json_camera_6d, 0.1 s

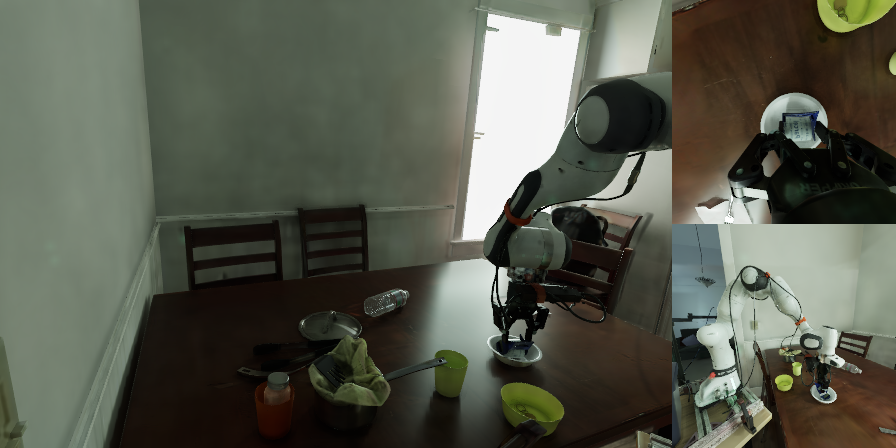R 483 310 994, -4 99 16, -100 -4 -5, 57. Camera 575, 4 -97 -23
{"arm": {"position": [0.483, 0.310, 0.994], "rotation": [0.048, 0.161, -0.986, -0.998, -0.037, -0.055], "gripper": 0.057}}

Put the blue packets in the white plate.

{"arm": {"position": [0.486, 0.316, 1.003], "rotation": [0.046, 0.178, -0.983, -0.998, -0.023, -0.051], "gripper": 0.074}}
